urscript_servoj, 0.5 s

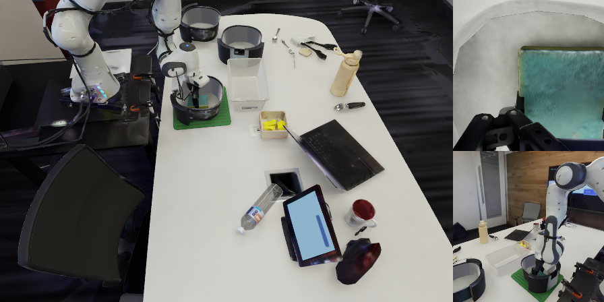R joints 3 47 -2 -140 -9 188 13, 421 15 30, 2 -1 -100, 8 100 -1, 71. Camera 443 -1034 1120, 7 55 -83, 99 -13 0
servoj([0.0495, 0.8151, -0.0421, -2.4382, -0.1521, 3.2815, 0.2341])
rq_move(51)

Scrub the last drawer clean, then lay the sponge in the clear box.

servoj([0.0272, 0.8668, -0.0262, -2.3061, -0.1452, 3.1384, 0.2334])
rq_move(166)
